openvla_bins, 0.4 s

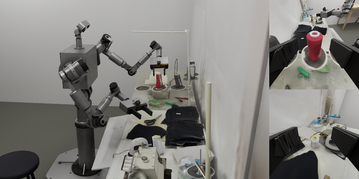R 60 146 1635, 59 40 -70, -80 18 -57, 72. L 187 -123 2138, -6 74 -67, -99 5 14, 71. Camera 884, 0 -94 -34

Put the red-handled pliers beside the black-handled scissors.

128 128 128 128 128 128 254 129 120 132 128 128 128 255
